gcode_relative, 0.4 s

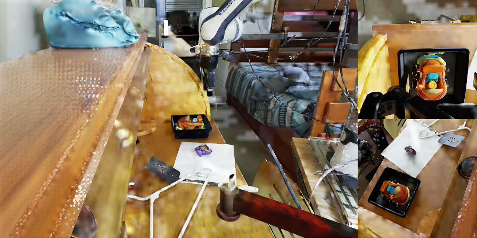R 513 -269 180, -1 0 -100, -32 95 1, 82. Camera 375 808 512, 22 -89 -39, -97 -24 0

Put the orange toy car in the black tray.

G91 G1 X1.3 Y0.7 Z-0.8 A0.0 B0.0 C0.0 S81.5
